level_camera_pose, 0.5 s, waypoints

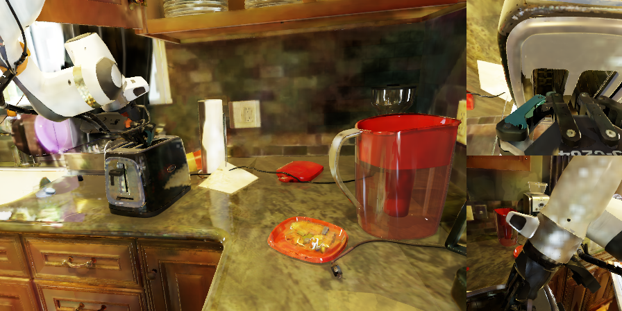R -276 200 861, 17 87 47, -94 1 34, 20. Camera 372, -2 27 96, 100 6 0
R431550465517587547406501534020

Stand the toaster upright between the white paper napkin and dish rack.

R431551466517587547406500534036
